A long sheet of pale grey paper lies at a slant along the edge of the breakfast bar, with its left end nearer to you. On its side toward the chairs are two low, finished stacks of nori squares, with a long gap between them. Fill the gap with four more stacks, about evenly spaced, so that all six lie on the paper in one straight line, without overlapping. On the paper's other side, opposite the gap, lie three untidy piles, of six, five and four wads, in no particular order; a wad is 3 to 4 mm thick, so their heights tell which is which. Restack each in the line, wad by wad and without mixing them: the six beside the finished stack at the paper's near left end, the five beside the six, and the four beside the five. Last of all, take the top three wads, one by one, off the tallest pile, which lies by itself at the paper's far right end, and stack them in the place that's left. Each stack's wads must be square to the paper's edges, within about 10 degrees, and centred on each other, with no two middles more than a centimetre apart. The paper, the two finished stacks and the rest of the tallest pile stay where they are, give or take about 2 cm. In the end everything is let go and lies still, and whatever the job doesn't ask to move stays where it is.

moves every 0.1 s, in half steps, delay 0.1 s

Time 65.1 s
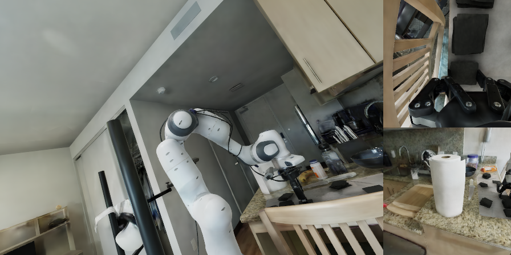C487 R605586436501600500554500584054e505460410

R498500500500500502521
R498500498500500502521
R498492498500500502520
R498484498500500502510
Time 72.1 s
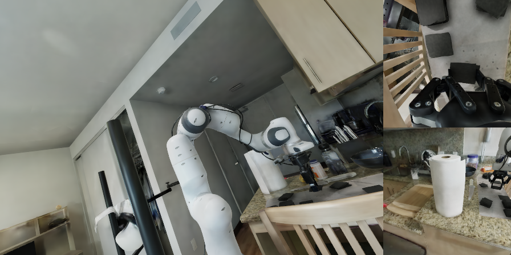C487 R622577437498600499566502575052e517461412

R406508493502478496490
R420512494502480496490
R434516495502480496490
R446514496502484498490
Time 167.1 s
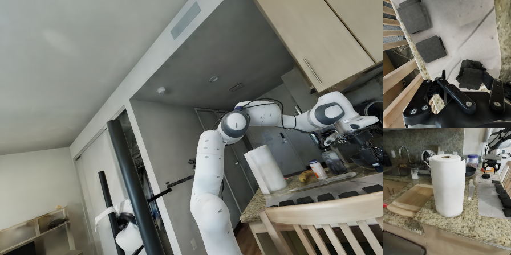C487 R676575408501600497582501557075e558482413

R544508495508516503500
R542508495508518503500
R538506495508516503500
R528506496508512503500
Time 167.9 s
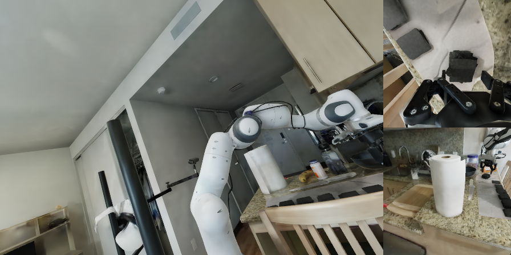C487 R686577407501600497589501545075e566490413

R506514500508512503500
R504514500508508503500
R502510500506504502500
R500504500506504502500
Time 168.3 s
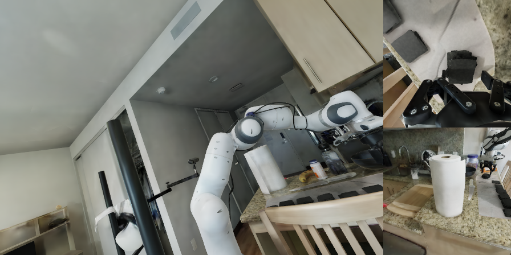C487 R686579407500600497591501541075e567492413

R500502500506504500500
R500500500506502500500
R500500500506502500500
R500500500506502500466
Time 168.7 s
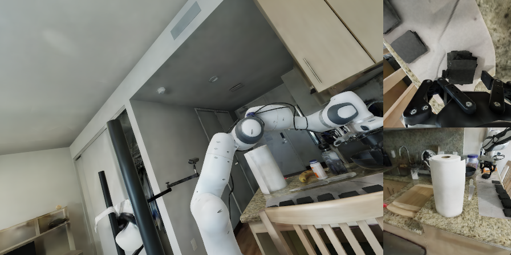C487 R686580407500600497592501540075e567492413

R500500500506502500466
R500500498504502502469
R500500498504500502479
R500500500502500502489
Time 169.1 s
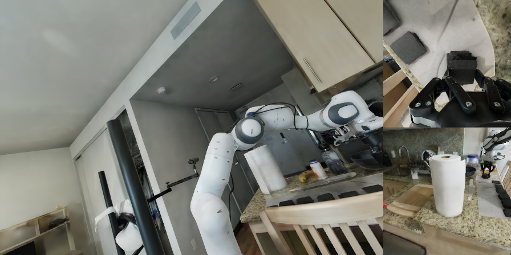C487 R686580407500600499592500539050e567493413

R502500500502498500492
R500492502500498500492
R500484502500498500492
R482474505500488500490
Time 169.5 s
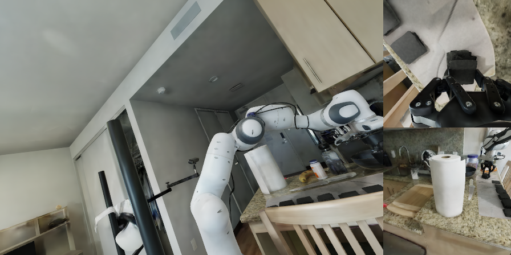C487 R687579407500600500592500539049e568493413

R461468507500478500490
R431470513500474500490
R402472519500472502490
R400478519500476500490
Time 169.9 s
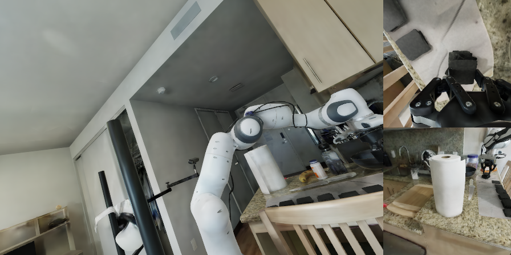C487 R684577407499600501589500546049e566490413

R390484520498476498490
R382490519496476498490
R376494519496476498490
R372494520496474496490
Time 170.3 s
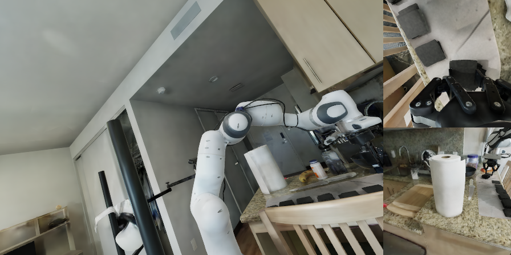C487 R673575410498600502584501555049e557481413

R368494520496474496490
R368494518496474496490
R368500520496472496490
R372504518496472494490
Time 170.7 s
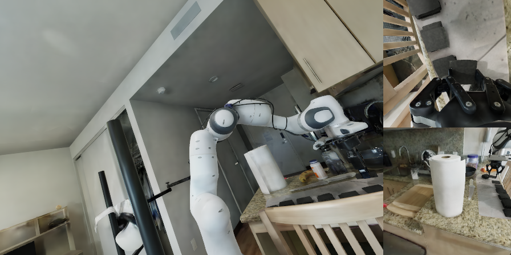C487 R661575412497600502578501562049e547474412

R382506517496474494490
R397514514494474494490
R411516511494476494490
R425520508496476494490
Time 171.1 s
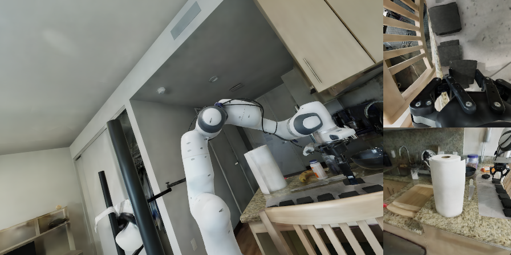C487 R647576414497600502570501572049e536467411

R439518507496480494490
R454518505496480494490
R464516503496480494490
R472516504496480494490
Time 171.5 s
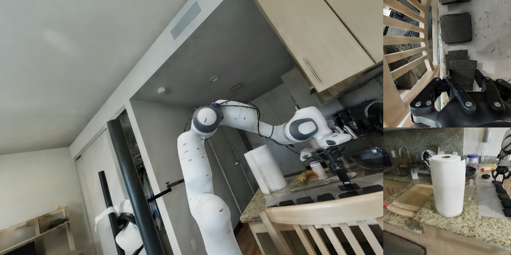C487 R641579415497600502564500577049e532465411

R474516504496480494490
R478512504496482494490
R480512504496488496490
R480514504496490496490
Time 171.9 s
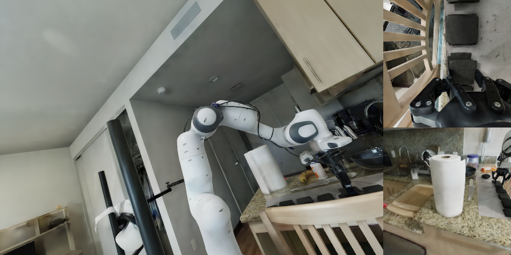C487 R639582415498600502559500581049e532465411

R482510505496492496490
R484510503496494496490
R486506503496494494490
R488504503496494494490
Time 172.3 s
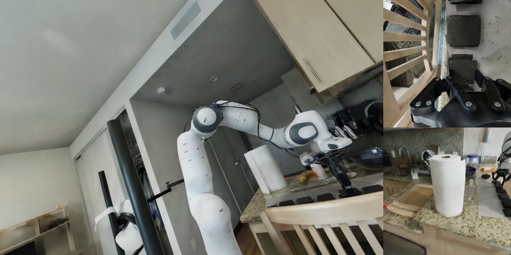C487 R639583415497600502558500582049e532465411

R486504503496494496490
R486504503496496496490
R486502503496496496490
R488498503
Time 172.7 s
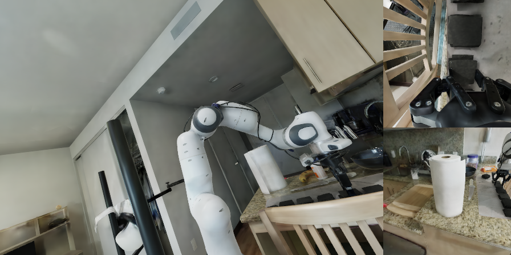C487 R639584415499600501556500583049e532465411

R488494503
R492494501
R498496500
hold
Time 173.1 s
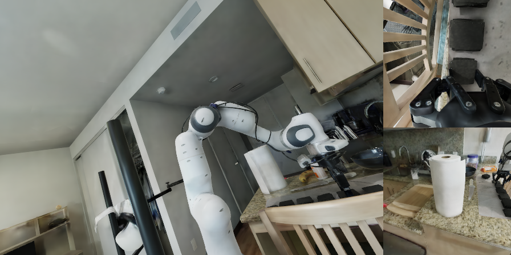C487 R637583416500600500555500584049e530465411

hold
R504502498
R504502498
R504502498
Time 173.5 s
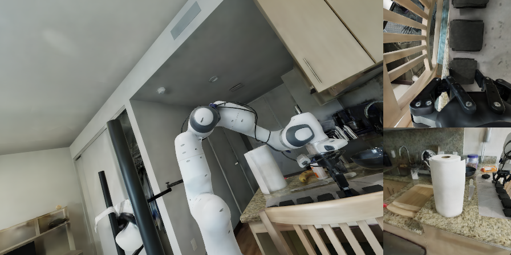C487 R637583416500600500555500583049e529464411

R504502498
R504502498
R504502498
R504502498
R504502498500500500525
R504502498500500500525
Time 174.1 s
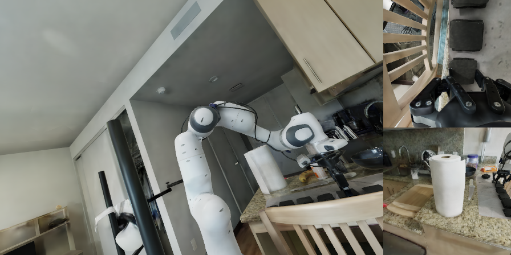C487 R637583416500600500556500583049e529464411

R504496498500500500525
R504488498500500500515
R504470500500500500505
R502454500
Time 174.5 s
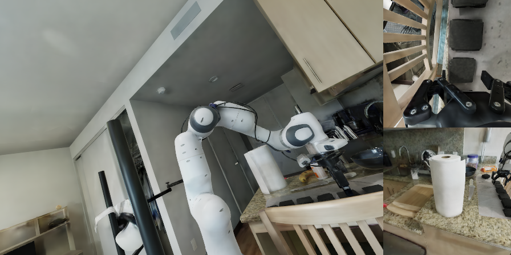C487 R637583416501600500556499583075e529464411

R496428500
R490406499
R486392499
R484386499
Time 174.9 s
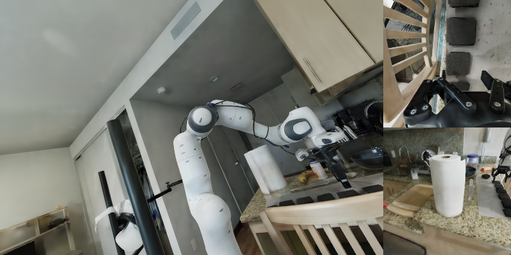C487 R639575416501600500556499583075e527464410

R484398499
R484412499
R484436499
R486454499
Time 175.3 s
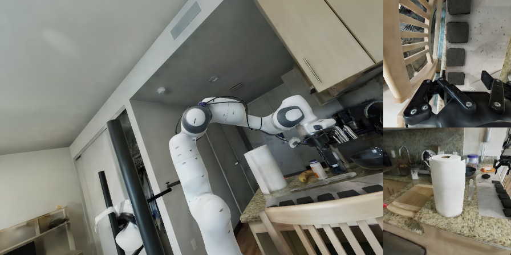C487 R639561416502600500556499583075e522462409

R486472499
R486484499
R486488501
R486490501
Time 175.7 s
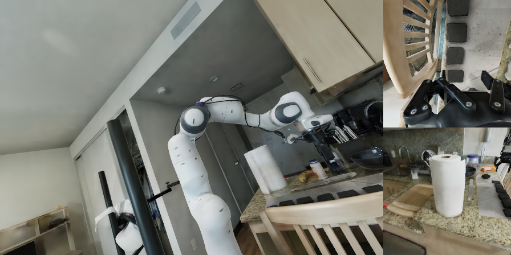C487 R639557416502600500556499583075e521462409

R486490501
R486490501
R488490501
R492492501
